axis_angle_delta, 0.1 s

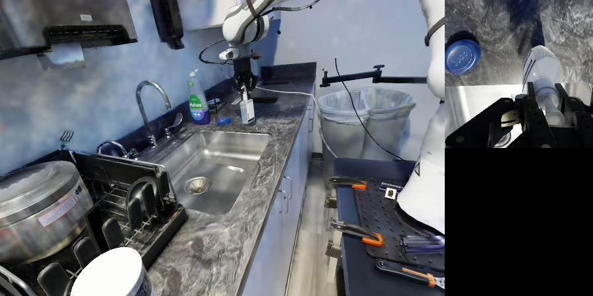R 561 -400 145, -2 -1 -100, -99 16 2, 27. Camera 294 536 402, 36 -81 -46, -93 -34 -14

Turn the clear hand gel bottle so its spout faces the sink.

position: 0.5 -0.1 -1.2; rotation: 0.07 -0.18 0.98 6.6; gripper: 0.0
